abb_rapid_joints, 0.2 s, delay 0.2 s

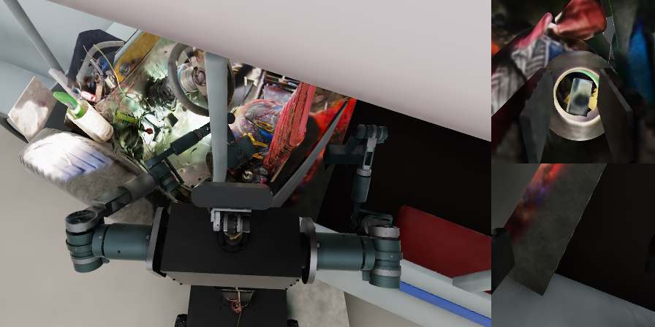R joints -70 74 100 -112 18 133 -5, 433 -406 137, 3 2 -100, 4 -100 -2, 80. L joints -138 -108 141 -37 -68 87 108, 435 -25 50, -49 -44 -75, -56 82 -12, 26. Camera -170 -35 1263, 47 2 -88, 5 -100 1
T_ROB_R: MoveAbsJ [-69.5,74.0,99.7,-112.5,17.6,133.0,-4.7], vmax, fine, tool0;
T_ROB_R: g_MoveTo 80.0;
T_ROB_L: MoveAbsJ [-138.1,-108.4,141.2,-37.0,-68.2,86.8,108.0], vmax, fine, tool0;
T_ROB_L: g_MoveTo 26.4;

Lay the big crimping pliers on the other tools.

T_ROB_L: MoveAbsJ [-138.4,-108.1,141.1,-37.2,-68.4,87.2,107.8], vmax, fine, tool0;
T_ROB_L: g_MoveTo 24.4;
